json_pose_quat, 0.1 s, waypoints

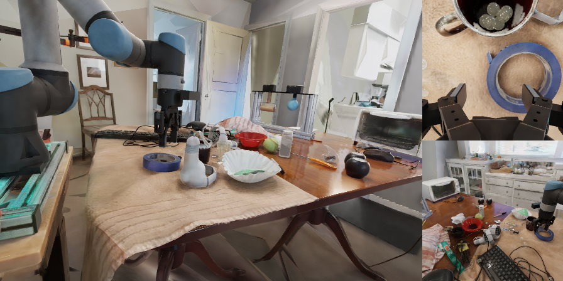R 386 -57 75, -2 -2 -100, -69 -73 2, 66. Camera 200 -677 237, 46 86 -23, 89 -46 8
{"arm": {"position": [0.386, -0.057, 0.075], "rotation": [0.011, 0.929, -0.369, -0.004], "gripper": 0.066}}

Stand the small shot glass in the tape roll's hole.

{"arm": {"position": [0.387, -0.058, 0.096], "rotation": [0.010, 0.929, -0.370, 0.000]}}
